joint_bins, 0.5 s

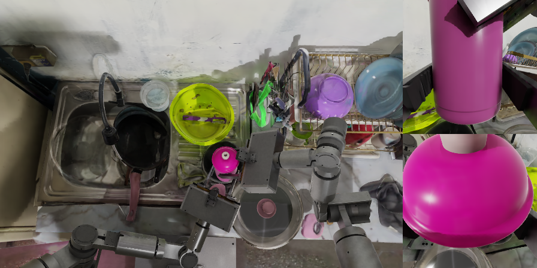R joints 142 -72 -96 -98 65 115 -15, 416 -147 435, 5 74 -67, 96 -23 -18, 71. L joints 51 107 11 -50 60 82 -118, 406 -148 392, 90 -36 24, -40 -90 15, 66. Camera 253 -77 1362, 26 1 -96, 2 -100 0

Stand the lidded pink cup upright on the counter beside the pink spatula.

128 128 128 128 128 128 128 155 128 128 128 128 128 128 128 255
